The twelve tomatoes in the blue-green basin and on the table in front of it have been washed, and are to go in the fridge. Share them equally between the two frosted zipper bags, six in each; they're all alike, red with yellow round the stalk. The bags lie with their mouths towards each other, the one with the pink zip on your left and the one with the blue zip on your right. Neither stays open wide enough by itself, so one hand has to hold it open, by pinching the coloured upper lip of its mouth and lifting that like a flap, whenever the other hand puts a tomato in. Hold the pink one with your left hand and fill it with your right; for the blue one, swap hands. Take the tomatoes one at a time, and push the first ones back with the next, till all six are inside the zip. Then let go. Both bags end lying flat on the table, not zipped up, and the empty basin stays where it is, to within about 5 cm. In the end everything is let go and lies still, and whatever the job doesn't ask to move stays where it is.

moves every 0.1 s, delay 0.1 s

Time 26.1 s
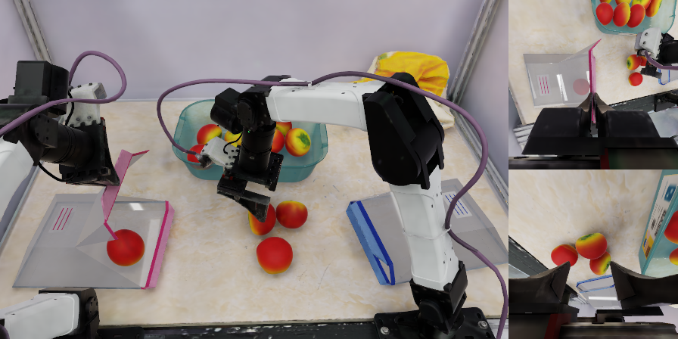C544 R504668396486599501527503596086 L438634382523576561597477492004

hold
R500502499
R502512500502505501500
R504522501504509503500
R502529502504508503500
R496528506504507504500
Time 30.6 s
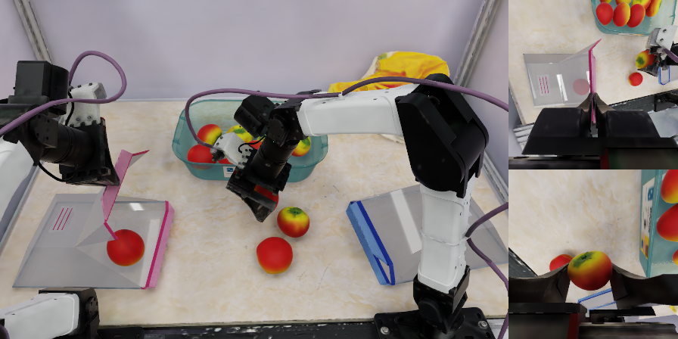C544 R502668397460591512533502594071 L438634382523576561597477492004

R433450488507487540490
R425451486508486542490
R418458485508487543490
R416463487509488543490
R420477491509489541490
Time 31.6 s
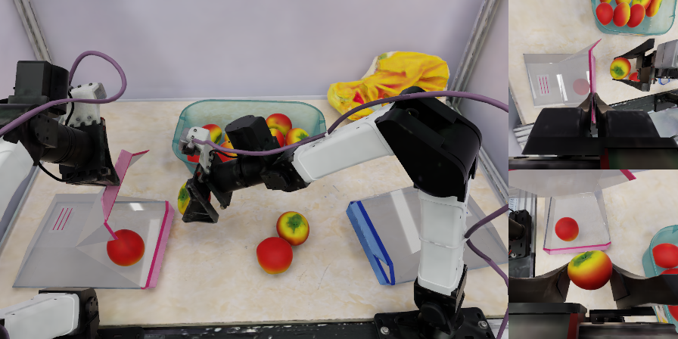C544 R464664391409541510514506599071 L438634382523576561597477492004

R442497501509493524490
R442490502509494522490
R443483504509494519490
R445480504508495517490
R452481503507496514490
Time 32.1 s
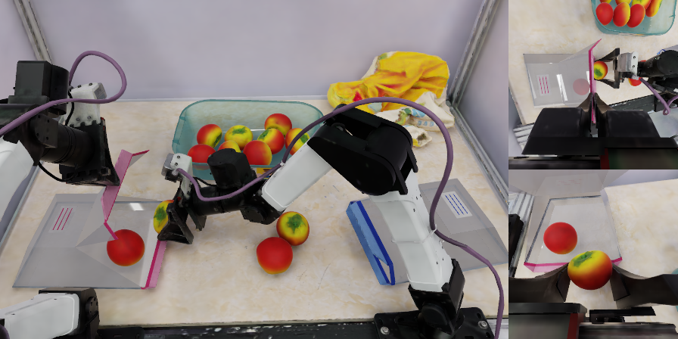C544 R450675391404529508510504599071 L438634382523576561597477492004

R457486502505497511490
R462488501505498509490
R466488501504498508490
R475494498503499506490
R482501495501498504490
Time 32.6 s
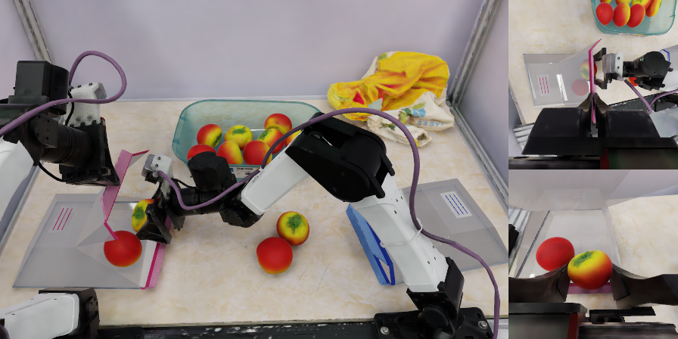C544 R440676393403524507508502600071 L438634382523576561597477492004

R486501494501498503490
R487498494501498504490
R486493495502498505490
R486491495502498505490
R486491495502497505490
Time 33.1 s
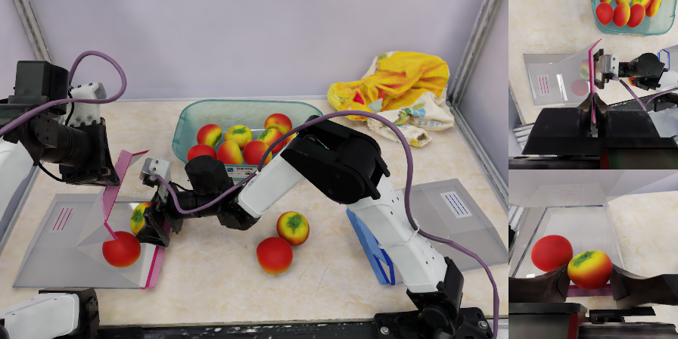C544 R438678392403525508509503600071 L438634382523576561597477492004

R486491495502497505490
R488491496502497505490
R491491497502498504490
R494491498502498504490
R496492500501499503490
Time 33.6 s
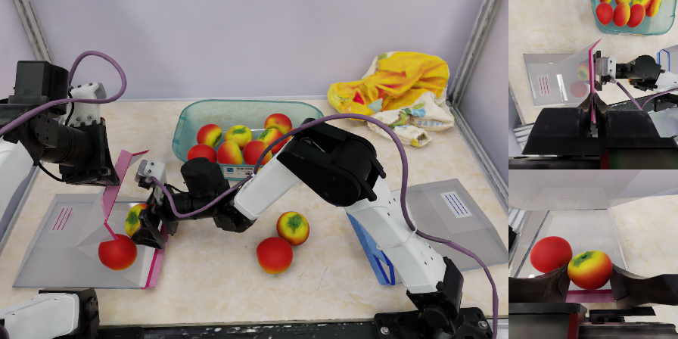C544 R436678391403523507508502600071 L438634382523576561597477492004

R498494500
R500498500
hold
hold
R501502499
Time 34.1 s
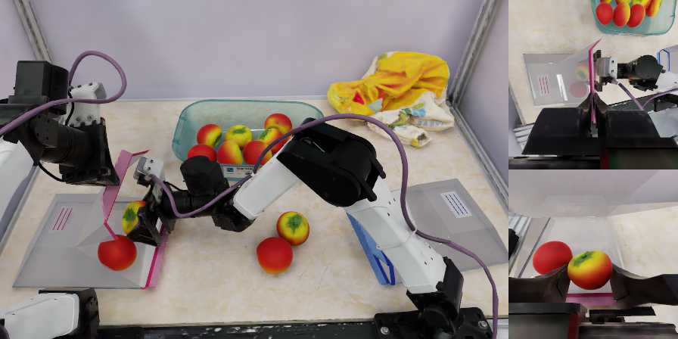C544 R435676391402520507507501600071 L438634382523576561597477492004

R501502500
R501502500
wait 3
R501502500
hold
hold
R501502500
hold
R501502500500500499515
R501502500500500499515
R501501500500500499515
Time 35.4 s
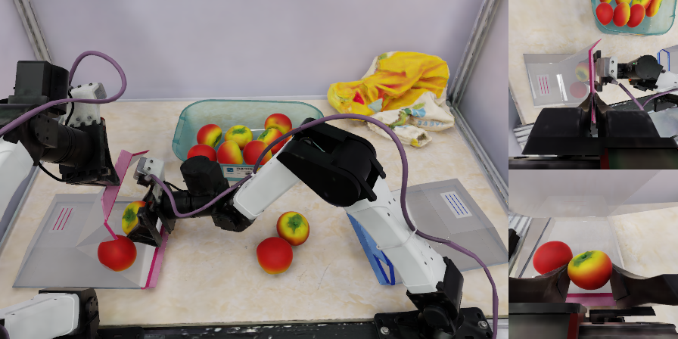C544 R435676391402520506507501600077 L438634382523576561597477492004

hold
R501502500
R501502500
hold
R509499500
R516496499
R532490497501497495500
R546481495501495492500
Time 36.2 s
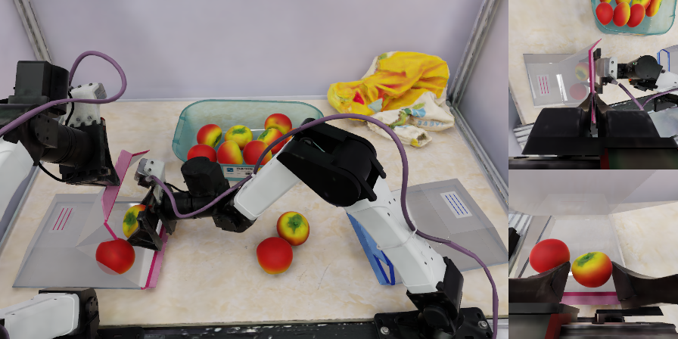C544 R436677390403522506506502600085 L438634382523576561597477492004

R560470492503492488500
R570467491505490486500
R578477485505487481500
R582492478504485475500
R583505474503484471500
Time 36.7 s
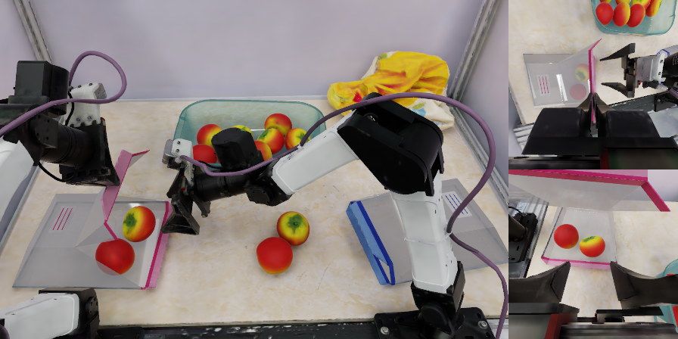C544 R456662389405532499498496600085 L438634382523576561597477492004

R586513470501483468500
R590518468500483467500
R593520467499483466500
R591520467499482466500
R587519468500482468500
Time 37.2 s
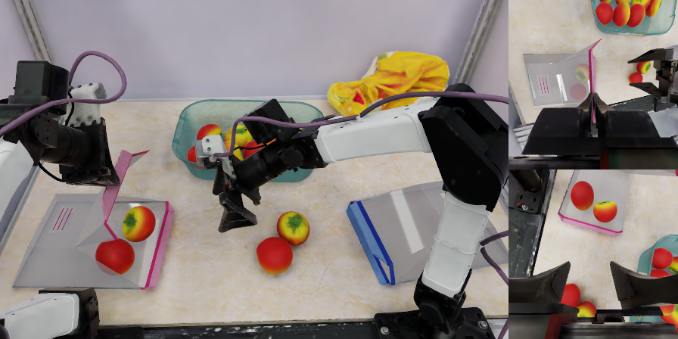C544 R483659384420559489480492598085 L438634382523576561597477492004

R576520472500483470500
R568521477501484472500
R557521483502487476500
R549519487502489479500
R536513492502492485500
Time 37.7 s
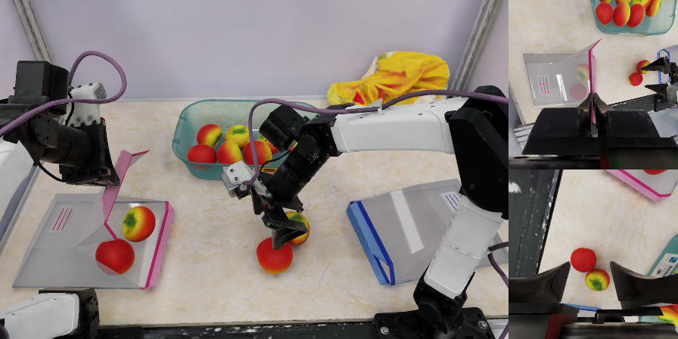C544 R504665377444580478461498592085 L438634382523576561597477492004

R527509494501495489500
R520506495500497492500
R517505496499499494500
R515504496499500494500
R514504496498500495500
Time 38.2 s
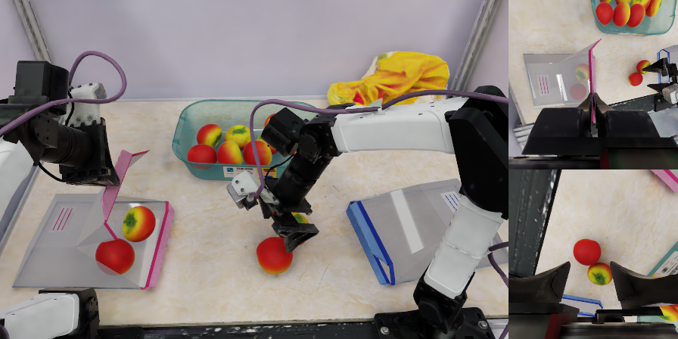C544 R509667376451584477456499590085 L438634382523576561597477492004

R512503496498500495500
R509502496499500497500
R505501497
R502501498
R501502498
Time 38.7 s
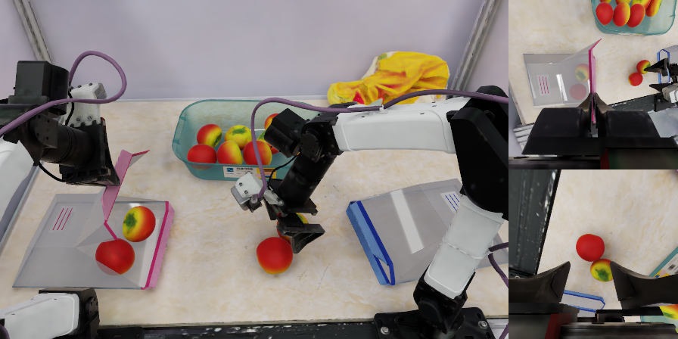C544 R512667376454586477456501590085 L438634382523576561597477492004

R501503498
R501503498
R500502499
hold
hold
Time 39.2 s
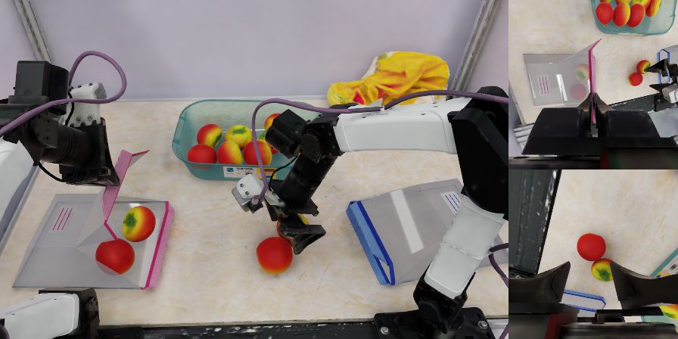C544 R512668375455586477456501590085 L438634382523576561597477492004

hold
R497510500500499500500
R495520500501498500500
R492528499
R488531500
R485530500
R483527500
R483522501
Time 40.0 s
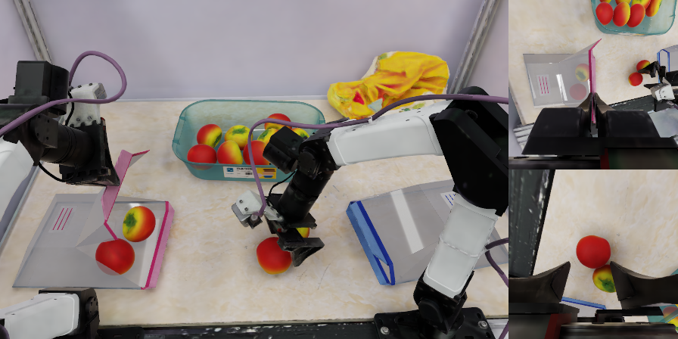C544 R512677374456586475455502589085 L438634382523576561597477492004

R484520501
R486516501
R489513500
R491509500
R493507500
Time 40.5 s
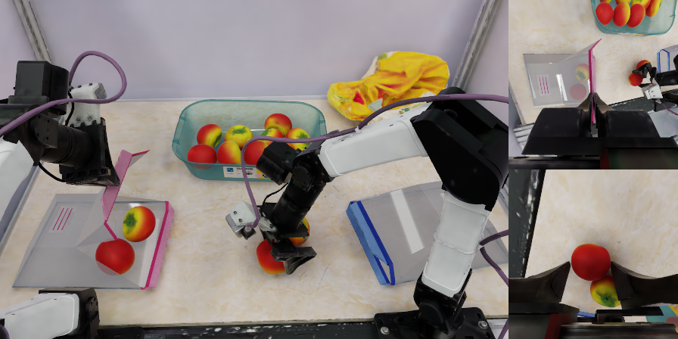C544 R509682374455586476454500589085 L438634382523576561597477492004

R494506500
R495506499
R496506499
R496505499
R497505499
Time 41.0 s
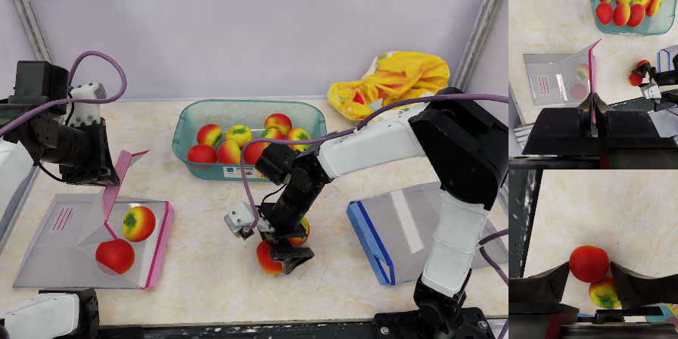C544 R508683374455586477455500589085 L438634382523576561597477492004

R498502499
R498500500500500500460
R499499500500500500460
R500499501500500500460
R500499500500500500460
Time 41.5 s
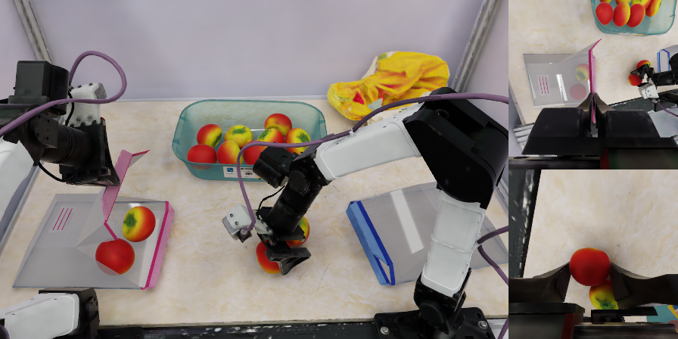C544 R508684373455586477455501589075 L438634382523576561597477492004

R500499500500500500460
R500499500500500500460
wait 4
R499492500500501502490
R499485500500502504490
R498470500499505509490
R498455500498508514490
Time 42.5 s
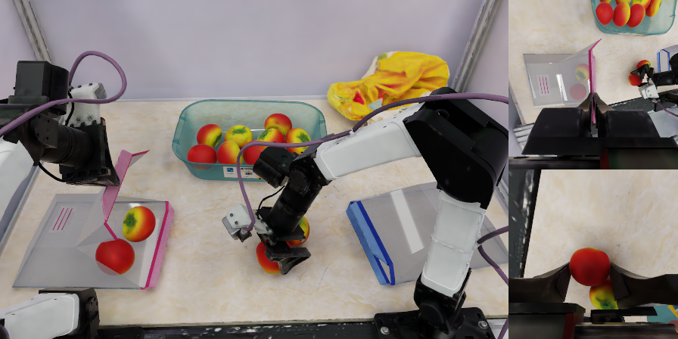C544 R508684373455586477455501589074 L438634382523576561597477492004

R487440500496511521490
R477434498494512525490
R461440496491513527490
R446444497491514529490
R432444501492515533490
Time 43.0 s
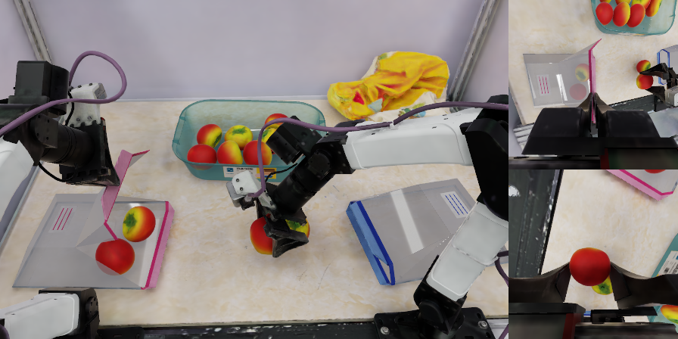C544 R504667373438576482467495594074 L438634382523576561597477492004

R424440502494515536490
R418443503495515538490
R417450506495515538490
R420471508496515535490
R424488512497516532490
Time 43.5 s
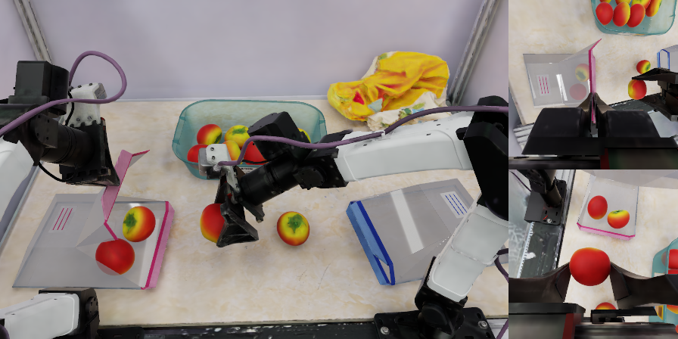C544 R481654371415551489486497599074 L438634382523576561597477492004

R434503514498516530490
R440507516500515531490
R444499519503513530490
R444490520506510529490
R446481519507507526490
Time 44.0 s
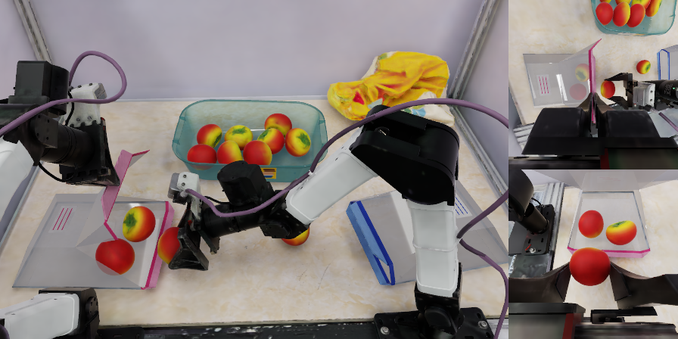C544 R460670371406535499501505600074 L438634382523576561597477492004

R443472519508505524490
R445467519509504522490
R449470516508503519490
R457478512506503514490 L501498500
R463481510505502511490 L501498500
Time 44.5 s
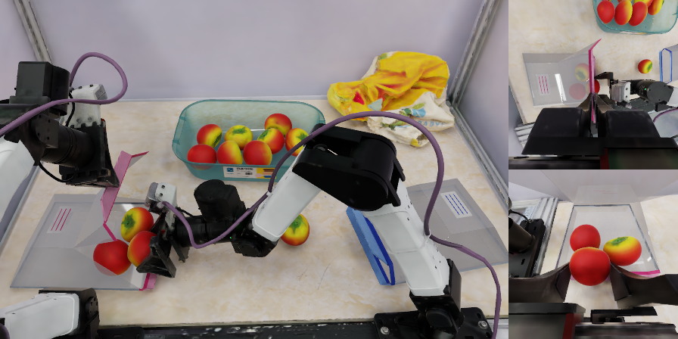C544 R442676373402521503504504600074 L438635382522576561597478492004

R468481509504503509490 L501498500
R472482509503502508490 L502498500
R481489507502502506490 L502498500
R489496505501502503490 L502498500
R493496504501502503490 L501498500
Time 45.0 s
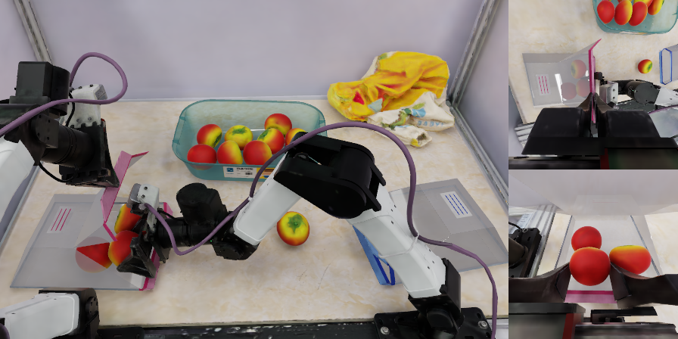C544 R434677374402518504504502600074 L438635382522576561597478492004

R494493504502502503490 L501498500
R494493504502502503490 L501498500
R494493504502502503490 L502498500
R494493504502502503490 L501498501
R494493504502502503490 L501498501
R494493504502501503490 L501498501
R495493504501501503490 L502498501
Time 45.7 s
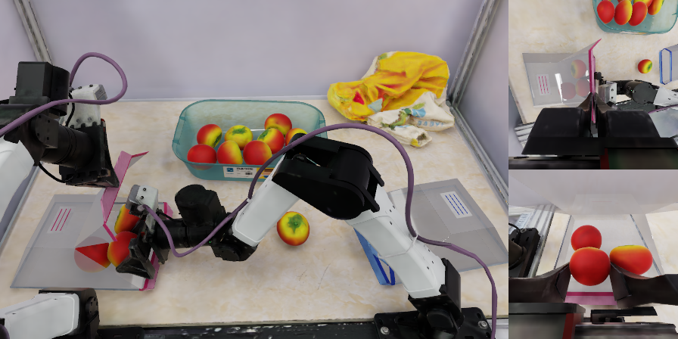C544 R433677374402518505505502600074 L438635382522576561597478492004

R497493504501501503490 L501498501
R498494503501501503490 L501498501
R499494503 L501498501
R499494502 L501499501
R499494502
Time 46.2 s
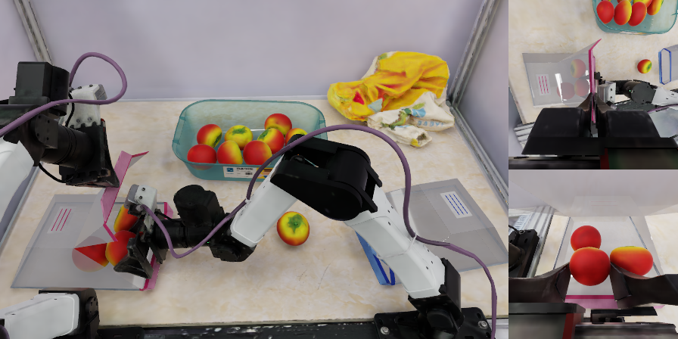C544 R432677374402517505506502600074 L438635381523576561597478492004

R499495501
R499495501
R500496501
R500496500
R500497500
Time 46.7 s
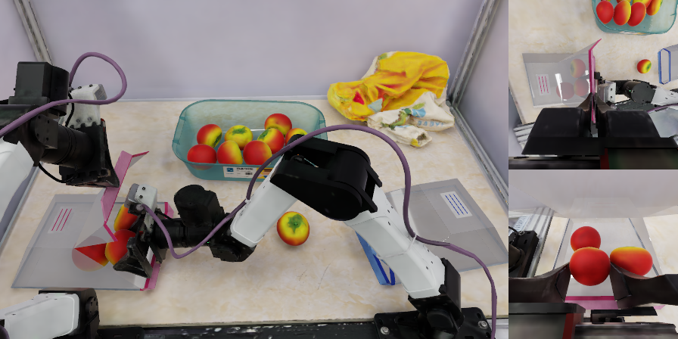C544 R432676375401516506506502600074 L438635381523576561597477492004

R500497500
R500498500
R500498500
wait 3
R500499500500499500514
R500499500500500500512
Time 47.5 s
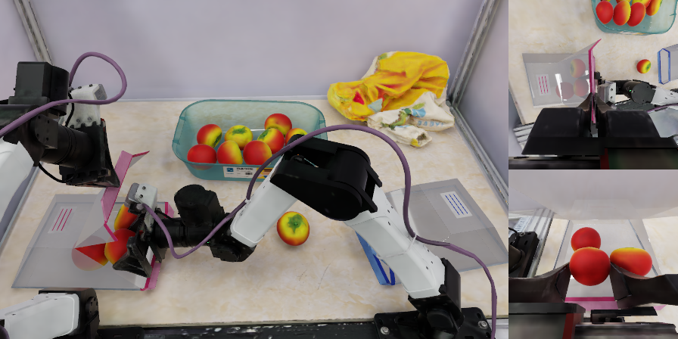C544 R432676375401515506506502600074 L438635381523576561597477492004

R500499500500500500512
hold
R502503500
R502503499
R502503499
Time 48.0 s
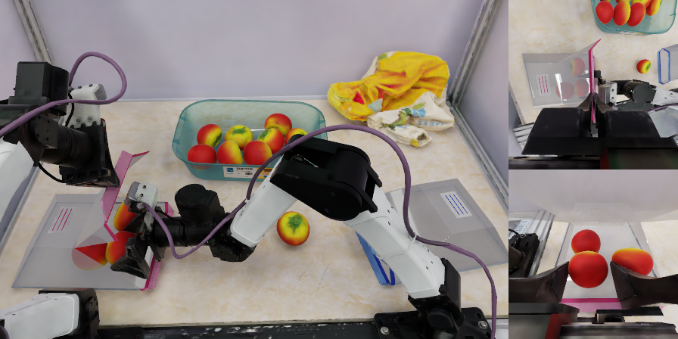C544 R432675375401513506506501600085 L438635381523576561597477492004

R508501499
R515498498
R529493497499500496500
R541485496499501494500
R554477499499501492500
R563476505499501490500
R572485508498502486500
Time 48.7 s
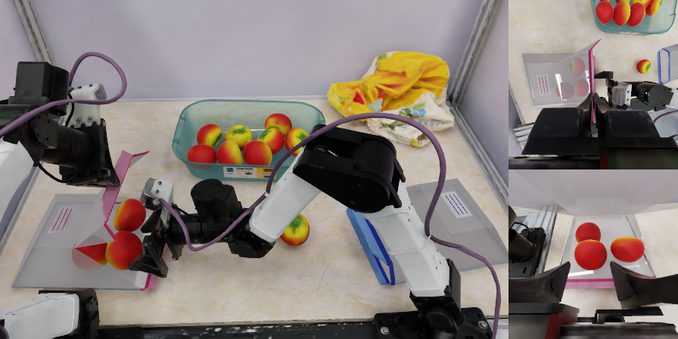C544 R441672373402518507507502600085 L438635381523576561597477492004

R576498507497501481500
R578508503496500477500
R580513499495499475500
R582517497494499473500
R584520496493499471500
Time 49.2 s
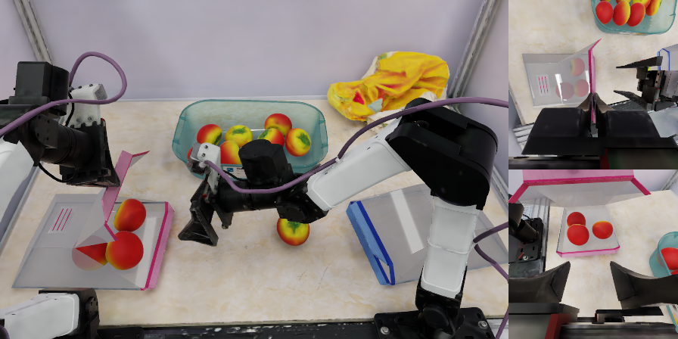C544 R469658382406531514515501599085 L438635382523576561597477492004

R585523494492499470500
R587527492490499469500
R588531490489498469500
R588530489488498470500
R581530488489497472500
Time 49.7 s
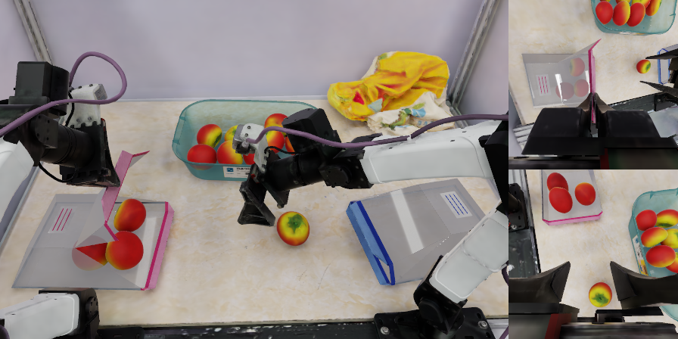C544 R497656388418554520523499597085 L438635382523576561597477492004

R573526488489497475500
R560524487491496479500
R551523488491495481500
R541521488492495484500
R534518489493496486500
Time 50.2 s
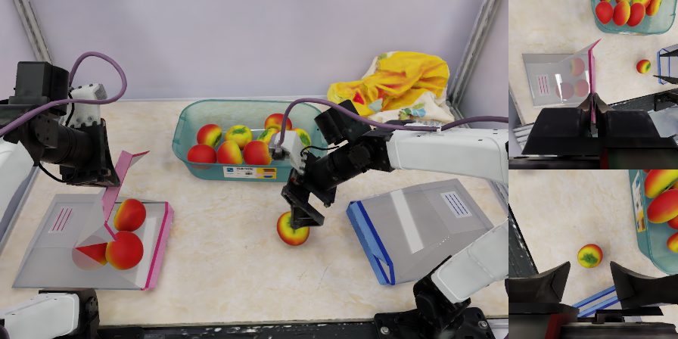C544 R520663390434573519527499596085 L438635382523576561597477492004

R522513490495496490500
R515510491496497492500
R509508492496497494500
R507507493496498495500
R506506494496498496500
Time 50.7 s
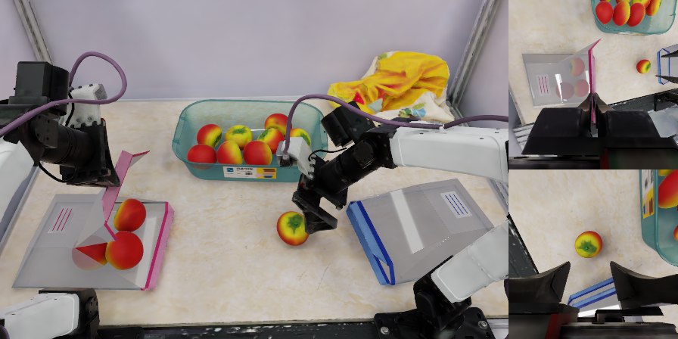C544 R526666389441579516525499597085 L438635382523576561597477492004

R506506494496498496500
R505505495497498497500
R504504496497499498500
R502503498
R501501499
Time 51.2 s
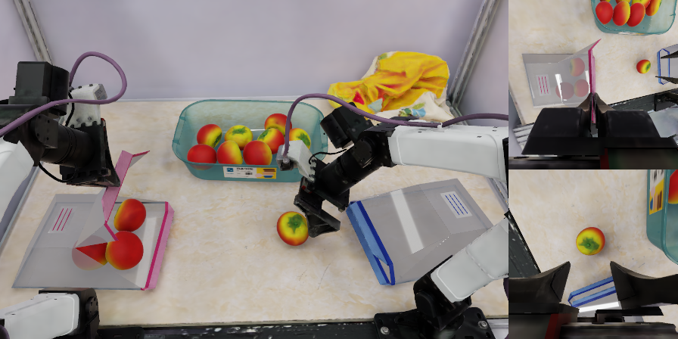C544 R528667387444582513523501597085 L438635382523576561597477492004

hold
hold
hold
R498499500
R498499500
R498499500
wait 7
R497505502
R495510503
R491517504
R488525503
